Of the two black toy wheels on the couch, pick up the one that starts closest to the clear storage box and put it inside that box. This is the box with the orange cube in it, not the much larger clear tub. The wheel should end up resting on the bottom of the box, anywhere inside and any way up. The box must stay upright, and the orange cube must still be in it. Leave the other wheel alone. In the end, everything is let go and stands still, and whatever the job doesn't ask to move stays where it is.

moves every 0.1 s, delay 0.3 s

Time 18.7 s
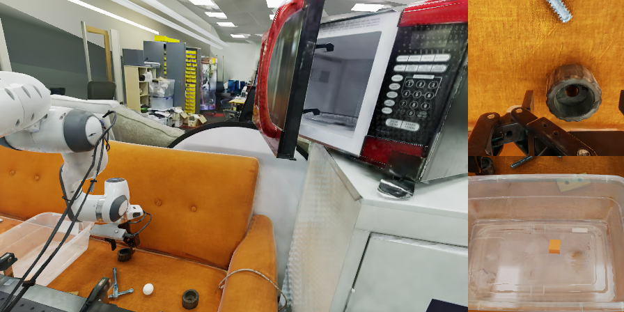C520 R394695452501600499402501519087e395540382

R501510502
R501507502
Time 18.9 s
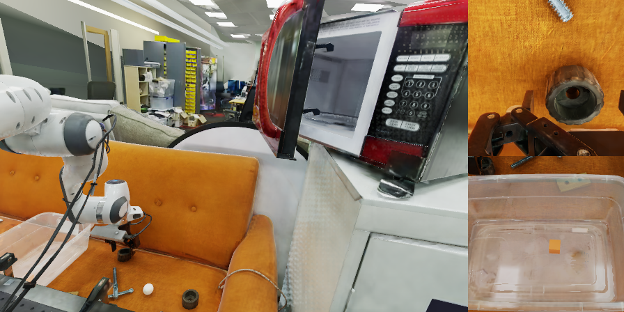C520 R394697453501600500402501519087e395542381

R501504502
R501502502
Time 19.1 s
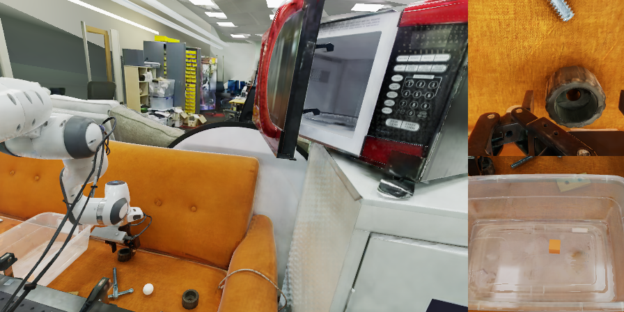C520 R394698453501600500402501519087e395544381

R501501502
hold
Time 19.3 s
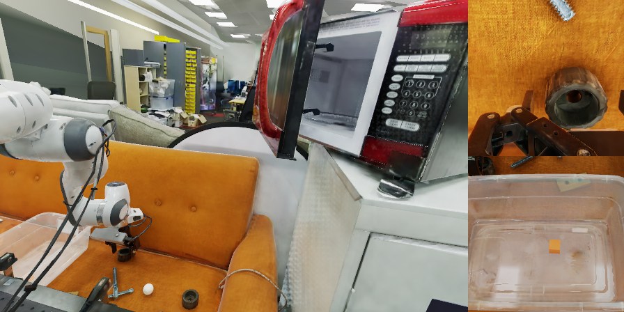C520 R394699453501600500402501519087e395545381

hold
R499500499500499502460
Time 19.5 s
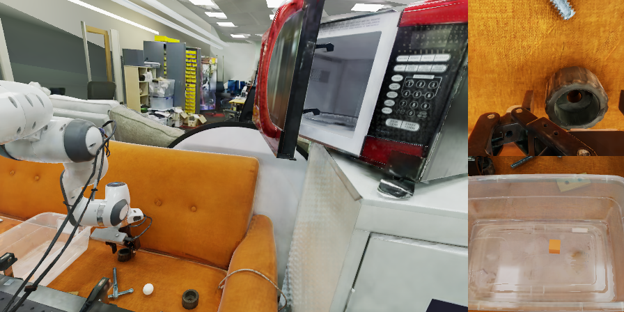C520 R394700453501600500402501519087e395546381

R498500499500499502460
R498499499500499501460
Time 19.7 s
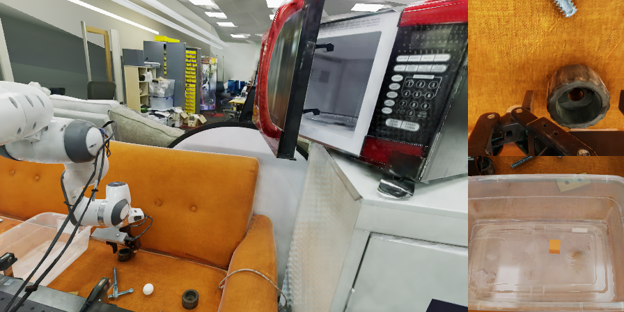C520 R394700453501600500402502519087e395546381

R499499500500499501460
R499499500500499500460
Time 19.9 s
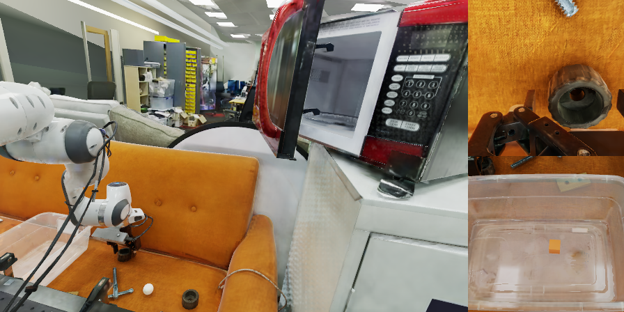C520 R394700453501600499402501519079e396546381

R499499499500499500460
R499499499500499500460
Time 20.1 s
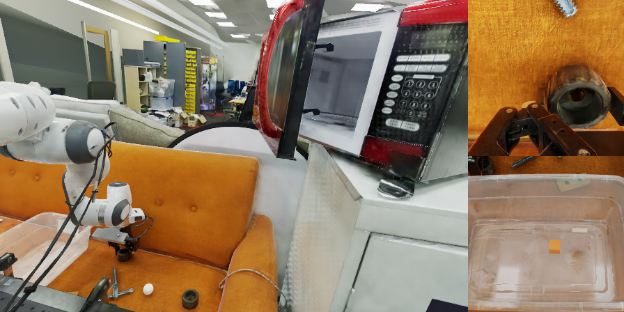C520 R394700453500600499402500519063e396546381

R500499499500500500460
R498487499
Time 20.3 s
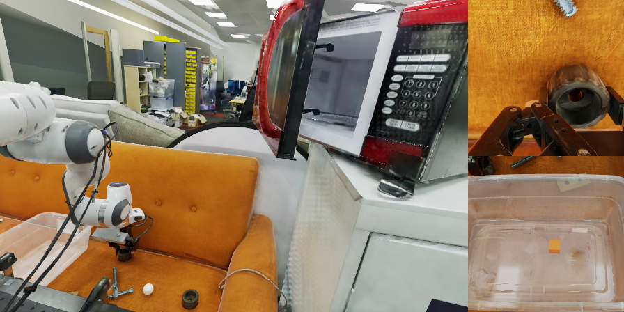C520 R394700453500600499402500519060e396546381

R496475498
R491452497
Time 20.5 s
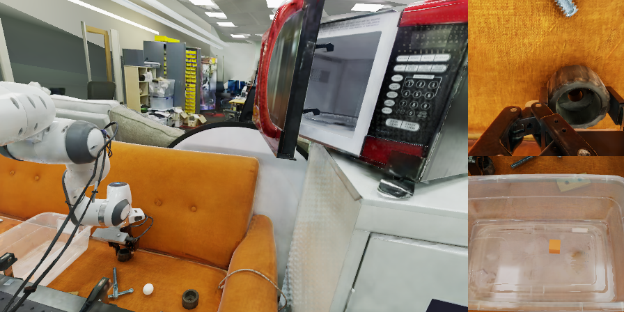C520 R394700453500600499402500518060e396546381

R487431495
R480418490
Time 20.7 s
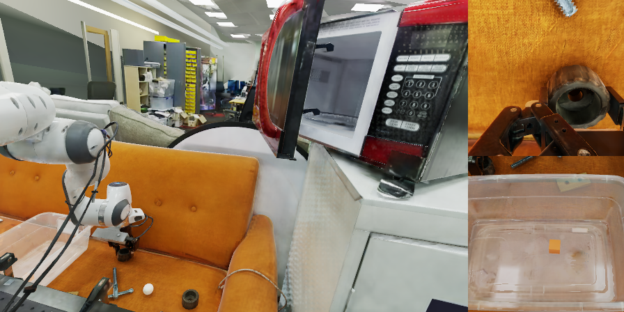C520 R394699454500600500402500518060e396545381

R475411484
R481432481
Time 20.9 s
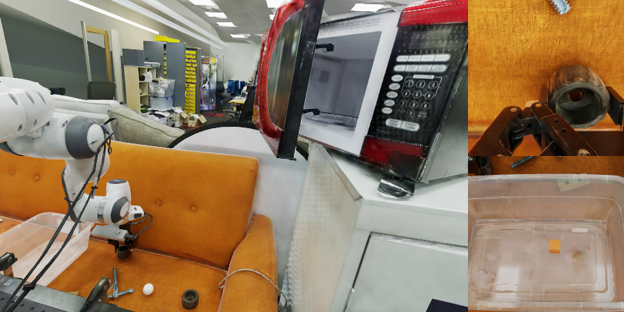C520 R393695455499600500402499518060e396541382

R477436476499503499490
R472438474499504499490
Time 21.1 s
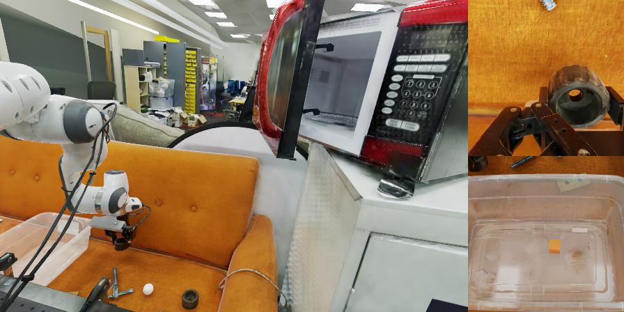C520 R389685456499600501401499516060e395531383

R462437473499504499490
R452435473500504499490
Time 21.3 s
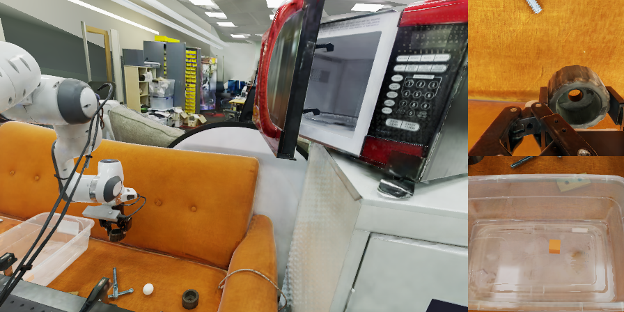C520 R385675456499600500401499515060e393521383

R451444474500504498490
R455455474500505498490
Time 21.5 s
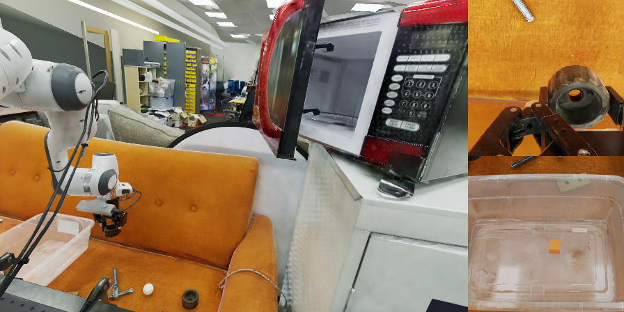C520 R381667454499600500401499515060e390513382

R460465475499505498490
R476476479499506498490
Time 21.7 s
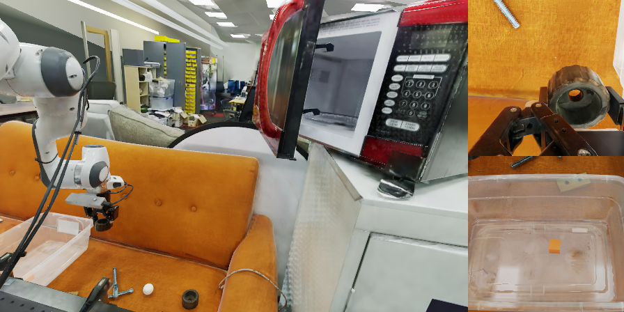C520 R373659452499600500401499514060e386506380

R477483481499506498490
R474488482499506498490
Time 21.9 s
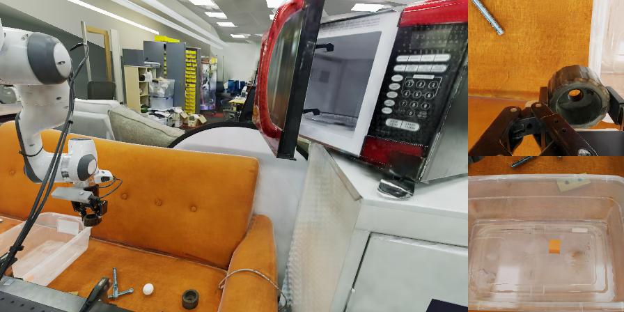C520 R364654450499600501401498513060e382501378

R467490482499506499490
R473491485499505499490
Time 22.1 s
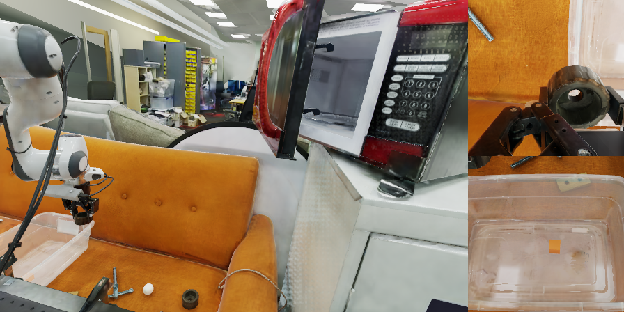C520 R358651447499600501401499513060e379498376

R472496486499505498490
R471501487499505498490
